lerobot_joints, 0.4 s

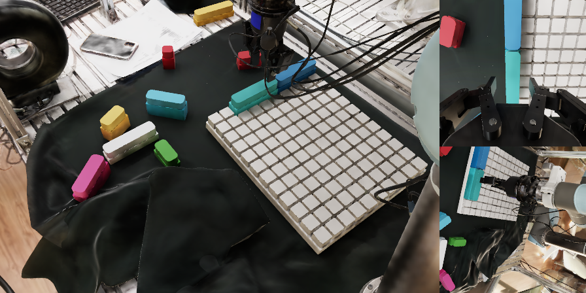R joints -22 -78 89 -101 -91 74, 565 -119 128, -1 0 -100, -100 8 1, 57. Camera 133 387 716, 45 -40 -80, -65 -76 2
{"j1.pos": -21.9, "j2.pos": -77.6, "j3.pos": 88.8, "j4.pos": -100.7, "j5.pos": -90.8, "j6.pos": 73.7, "grip.pos": 65}

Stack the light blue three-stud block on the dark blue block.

{"j1.pos": -21.3, "j2.pos": -77.1, "j3.pos": 88.1, "j4.pos": -100.8, "j5.pos": -90.8, "j6.pos": 75.8, "grip.pos": 65}
